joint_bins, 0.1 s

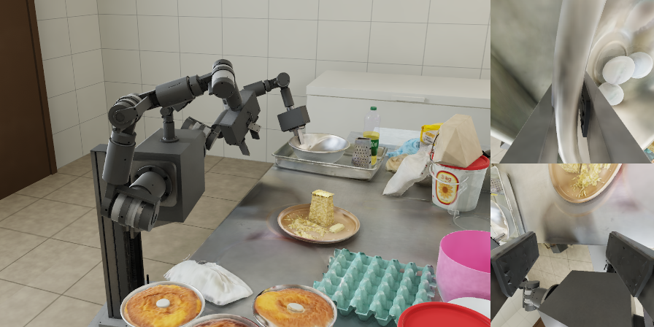R joints 75 91 95 56 27 94 30, 384 -126 308, 17 48 -86, -29 -81 -51, 63. L joints -65 16 51 -65 -118 92 -42, 482 674 69, 34 -27 -90, 73 -52 44, 8. Torso joints 377. Base. Head 0 44. Camera 658 -1647 806, -18 92 -34, 98 19 0

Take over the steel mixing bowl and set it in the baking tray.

128 128 128 128 128 128 128 190 128 127 128 127 129 127 128 0 128 128 128 128 128 128
